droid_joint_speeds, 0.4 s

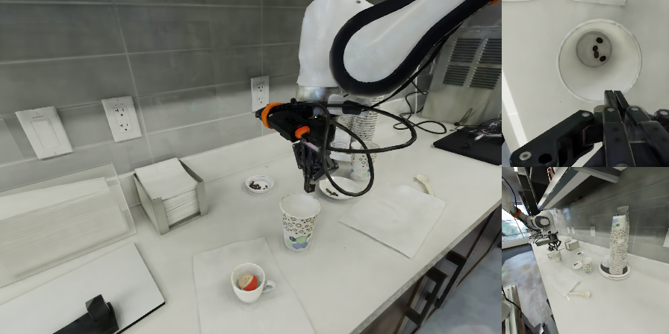R joints 23 1 -6 -132 1 134 127, 492 159 148, -1 3 -100, 94 -33 -1, 5. Camera 231 544 447, 67 -56 -48, -66 -75 -3

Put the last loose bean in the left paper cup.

[0.03, 0.04, 0.04, 0.05, 0.01, -0.03, 0.04, 1.00]
